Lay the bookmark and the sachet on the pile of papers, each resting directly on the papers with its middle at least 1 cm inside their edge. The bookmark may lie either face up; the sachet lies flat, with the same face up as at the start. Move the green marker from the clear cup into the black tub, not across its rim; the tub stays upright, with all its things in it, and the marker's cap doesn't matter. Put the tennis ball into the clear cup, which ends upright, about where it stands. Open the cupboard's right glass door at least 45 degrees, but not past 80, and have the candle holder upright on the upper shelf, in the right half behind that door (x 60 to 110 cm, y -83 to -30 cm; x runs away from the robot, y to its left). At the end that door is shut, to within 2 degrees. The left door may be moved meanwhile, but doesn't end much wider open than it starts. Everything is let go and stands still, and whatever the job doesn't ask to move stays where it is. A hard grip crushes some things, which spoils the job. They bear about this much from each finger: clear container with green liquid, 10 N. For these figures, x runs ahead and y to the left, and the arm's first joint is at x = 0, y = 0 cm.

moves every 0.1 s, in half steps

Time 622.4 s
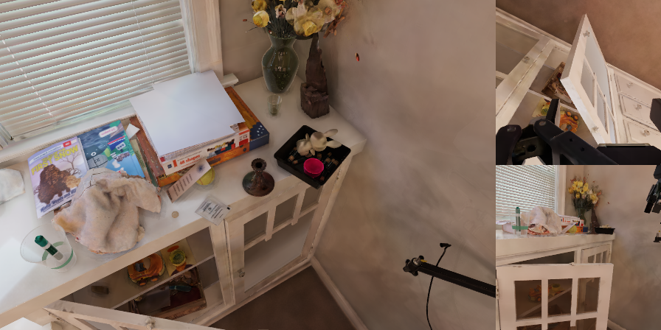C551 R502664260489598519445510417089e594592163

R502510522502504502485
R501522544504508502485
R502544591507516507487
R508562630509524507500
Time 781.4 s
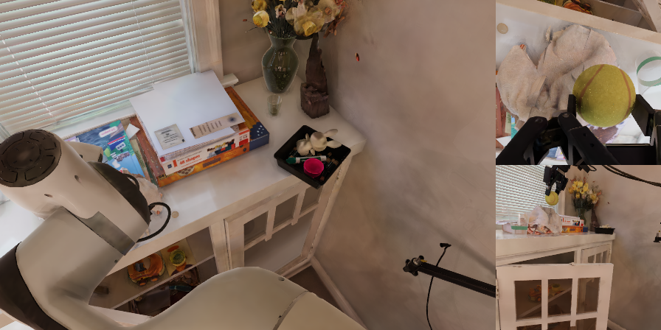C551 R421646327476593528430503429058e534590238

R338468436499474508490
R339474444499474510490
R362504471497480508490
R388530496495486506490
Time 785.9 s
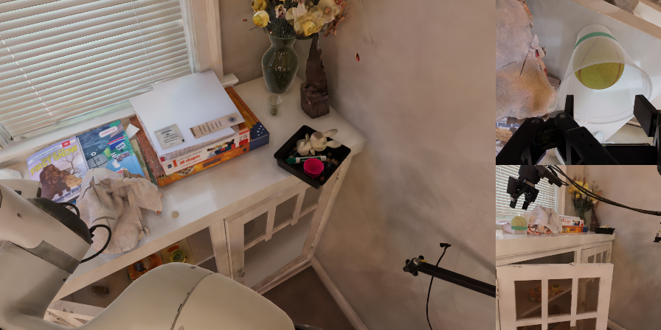C551 R390664321467591524441500420063e517609249

hold
hold
hold
hold
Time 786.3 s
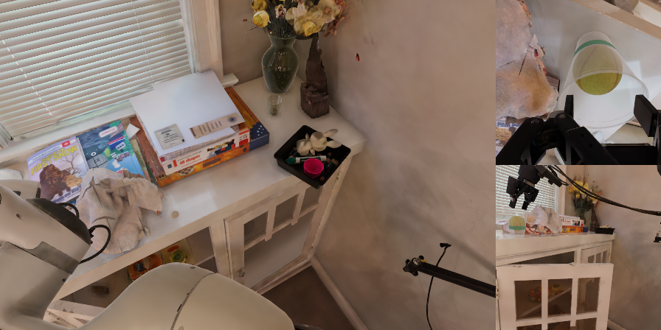C551 R390664321467591524441500419063e517609249

hold
hold
hold
hold
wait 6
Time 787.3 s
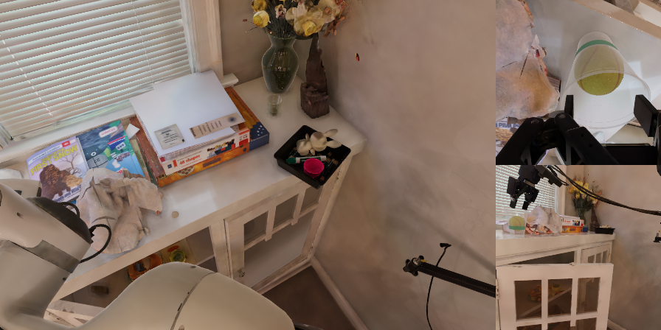C551 R390664321468592524440500420063e517609249

hold
R500474498
R502450498
R515422490500500500525
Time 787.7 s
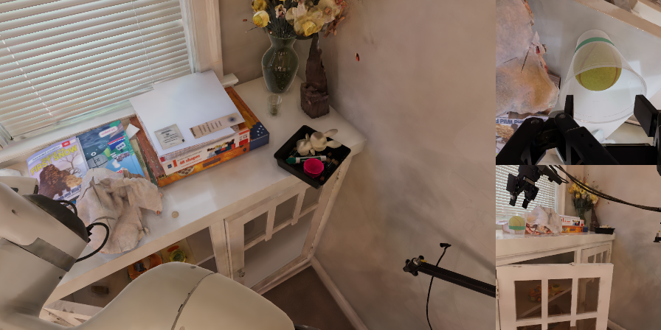C551 R390662321468592524440500420063e517609249

R528406479500498500525
R554410464502498500523
R576418448500498498514
R602434433
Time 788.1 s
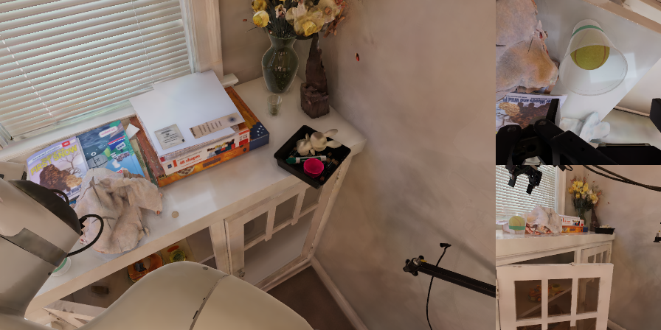C551 R393646318465591524440498420088e521603245

R619448422501498494500
R632460416503498494500
R636470416505498494500
R624484429507500493500
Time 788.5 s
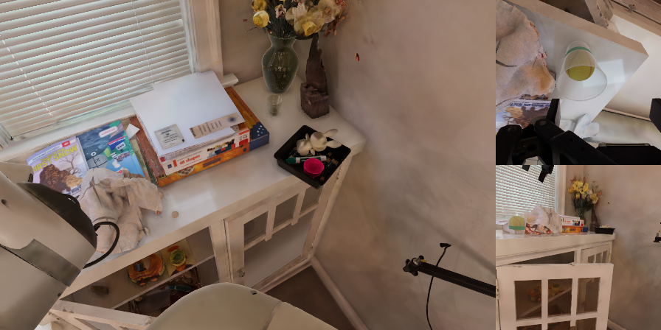C551 R406636306464591520442495419088e534590236

R613496444509502493500
R584508467509504495500
R558516486508504497500
R540520500506504499500
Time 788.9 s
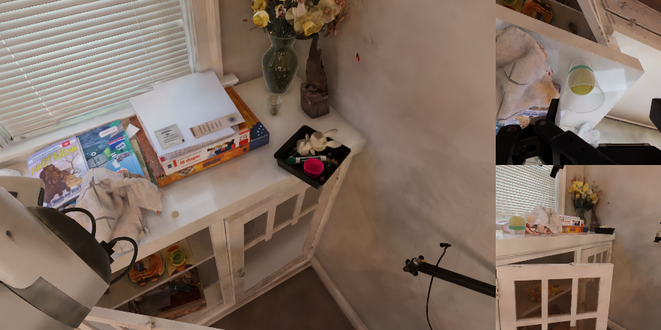C551 R415634300468592522441499419088e540582224

R526520505
R519516508
R517512508
R515508506
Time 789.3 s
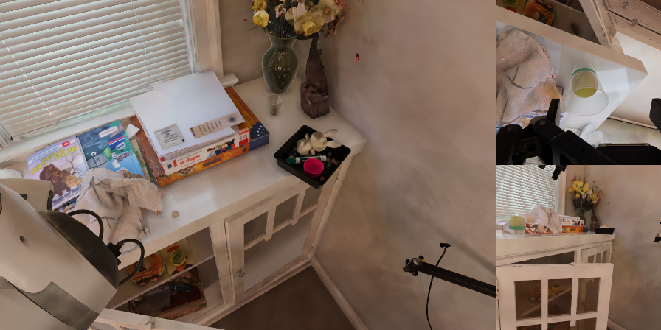C551 R417635301467592523441498420088e540581222

R512506501
R506504497
R502502496
hold
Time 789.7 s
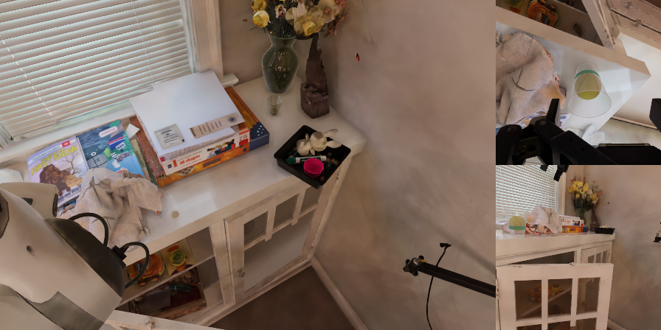C551 R418636300467591524440500420088e541580220

hold
hold
R498500504
hold
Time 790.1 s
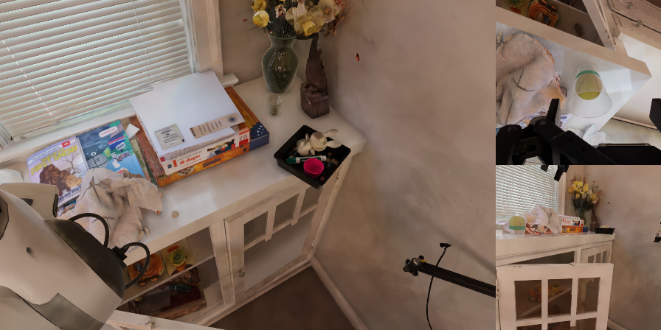C551 R419636300468591524440500420088e541580219

R496500502
R496500500
R496500500
R496500500
R496500502
R496500502
R496500502
R496498502
R496498500
R496498500
hold
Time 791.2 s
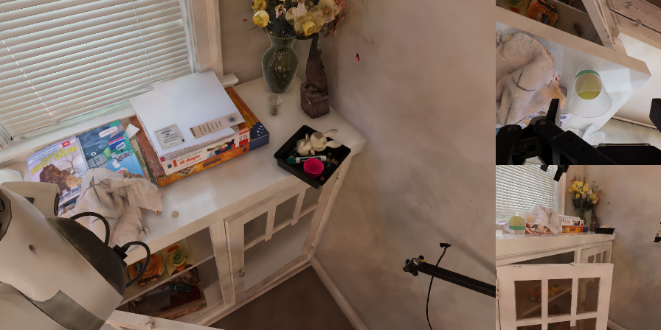C551 R418636301467591524440499420088e541580220

hold
hold
hold
hold
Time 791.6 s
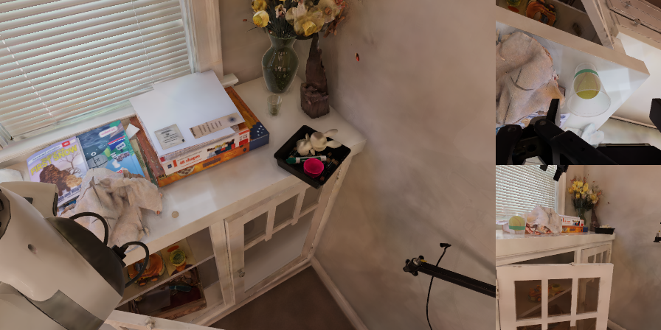C551 R418636300467591524441499420088e541581220

done
